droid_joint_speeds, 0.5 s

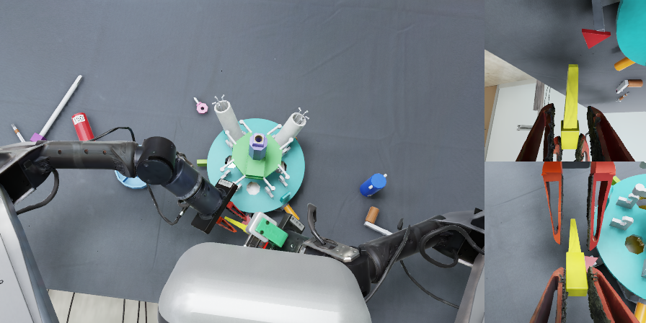R joints 11 148 -27 -63 -77 53, 251 1 149, 28 64 -71, 90 -43 -3, 14. L joints -20 140 -56 -5 51 -138, 272 43 131, -31 -63 -71, 90 -44 0, 23. Camera 159 23 1027, 26 3 -96, 10 -99 0

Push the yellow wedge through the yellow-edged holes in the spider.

[0.00, 0.00, 0.00, 0.00, 0.00, 0.00, 0.99, -0.10, -0.08, 0.01, -0.15, 0.02, 0.08, 0.72]
